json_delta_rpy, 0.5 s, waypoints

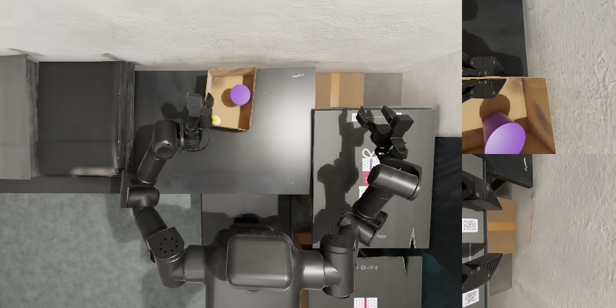R 477 -479 128, 71 0 -71, 1 -100 0, 81. L 524 169 131, 61 -6 -79, -9 -100 0, 3. Camera 374 39 1149, -8 3 -100, 0 -100 -3

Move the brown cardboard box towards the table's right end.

{"right": {"position": {"x": 0.0, "y": 0.1, "z": -0.1}, "grip": 0.74}, "left": {"position": {"x": 0.2, "y": -49.5, "z": -5.7}, "rotation": {"roll": 0.0, "pitch": 0.0, "yaw": -0.9}, "grip": 0.00}}
